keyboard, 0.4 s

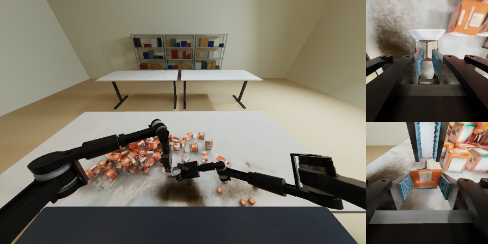R -88 750 342, -92 40 4, 4 0 100, 47. L -96 700 345, 0 100 -1, 4 0 100, 18. Base. Camera 772, 0 63 78, 100 0 0

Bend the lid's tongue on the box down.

R> x2 L> a2 r23
